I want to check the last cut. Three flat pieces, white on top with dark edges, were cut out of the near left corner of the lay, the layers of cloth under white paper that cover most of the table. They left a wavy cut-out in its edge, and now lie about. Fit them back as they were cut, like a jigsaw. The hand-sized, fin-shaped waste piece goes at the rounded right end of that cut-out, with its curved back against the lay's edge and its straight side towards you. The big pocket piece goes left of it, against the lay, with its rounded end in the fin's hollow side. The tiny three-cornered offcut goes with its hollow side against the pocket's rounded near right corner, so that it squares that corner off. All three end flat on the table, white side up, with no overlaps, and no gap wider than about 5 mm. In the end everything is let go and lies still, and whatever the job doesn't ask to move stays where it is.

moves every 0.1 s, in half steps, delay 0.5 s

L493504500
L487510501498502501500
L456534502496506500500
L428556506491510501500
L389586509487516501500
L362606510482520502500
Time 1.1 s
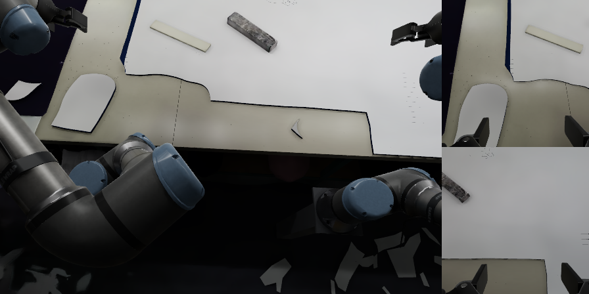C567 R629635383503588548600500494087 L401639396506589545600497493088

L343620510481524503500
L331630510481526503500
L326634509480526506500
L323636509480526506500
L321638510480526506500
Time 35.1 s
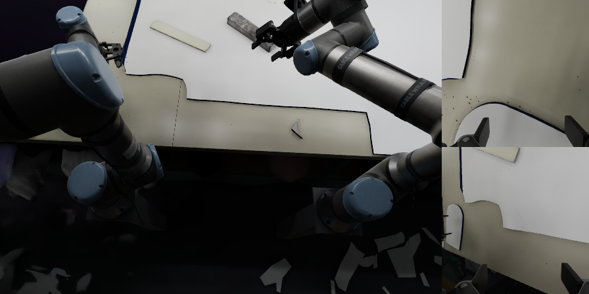C567 R534672405440580504580560496087 L390718408500600500514500401087

L373506498500532500500
L413524498500522500500
L451532498500512500500
L474534500500506500500
L486524500
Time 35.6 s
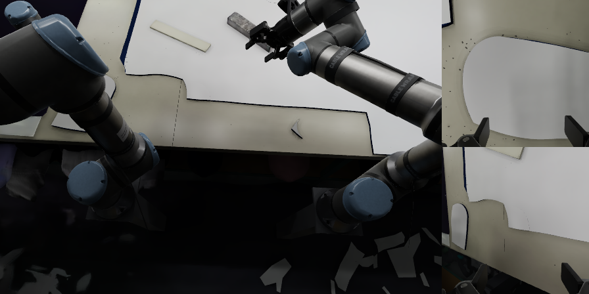C567 R531673406438579503579562495087 L358715409499600500486500401087

L494516499
L496510498
L499506498
L499504498
hold
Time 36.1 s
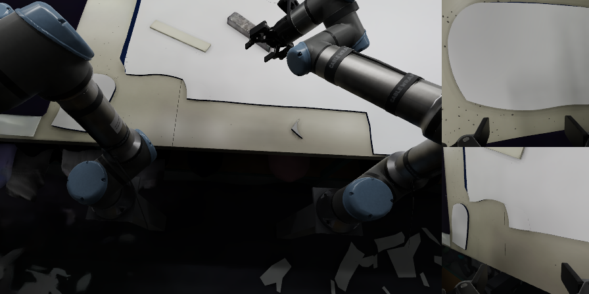C567 R531673406438579503578562495087 L348718409499600500477500403087

hold
hold
hold
hold
L496508500
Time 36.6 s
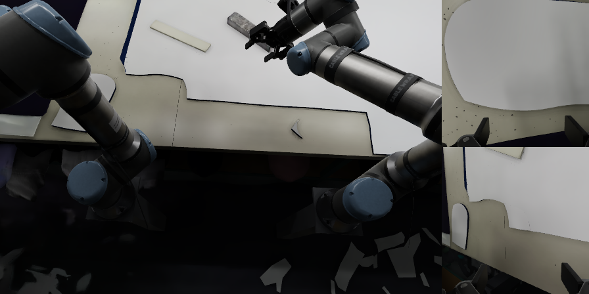C567 R531673406438579503579562495087 L348720409500600500477500403087

L492516503
L478546507
L466572510
L457592511500502500500
L452604514
L462598510
L469588508
L483568504
L492550503
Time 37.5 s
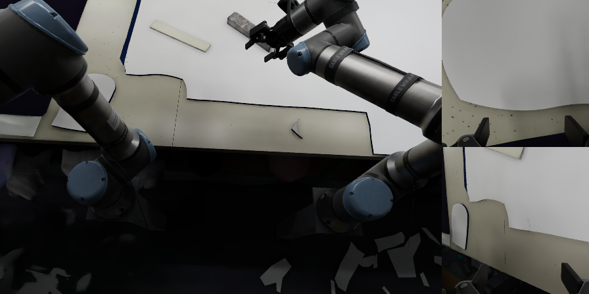C567 R531673406438579503579562495087 L345726409500600500477500403087

L504532500
L513520499
L529510505500508500500
L541506512500516500500
L567502524500530500500
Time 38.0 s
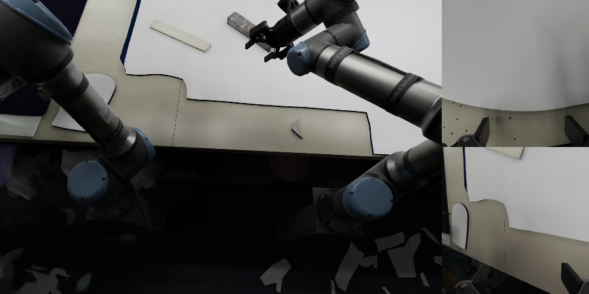C567 R531673406438579503579562495087 L340739410500600500476500403087

L587500532500542500500
L609498537500552500500
L625496536500558500500
L635496530500564500500
L640496522500566500500
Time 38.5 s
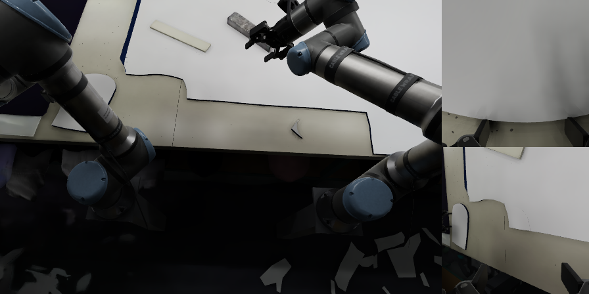C567 R531673406438579503579562495087 L343741411500600500472500404087

L642498511500568500500
L643498501502568499500
L641498491502566499500
L637498481502566499500
L618496477500556500500
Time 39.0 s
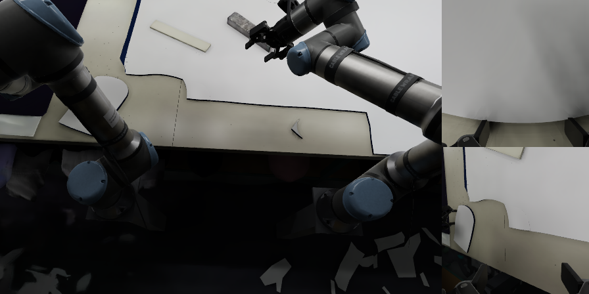C567 R531673406438579503578562495087 L361741416500600499446499416087

L599496477501548502500
L569496482501532502500
L543498489501522502500
L525498494500512500500
L512498497500506500500
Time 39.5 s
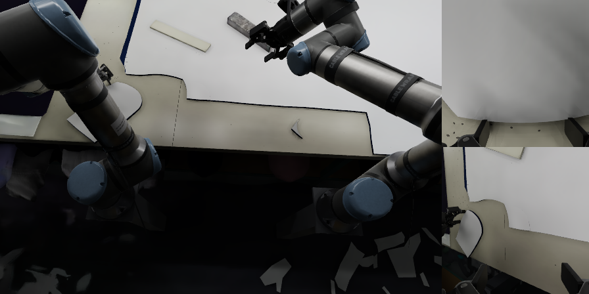C567 R531673406438579503578562495087 L381742415500600500421500439087

L506498498
L504498500
hold
hold
hold
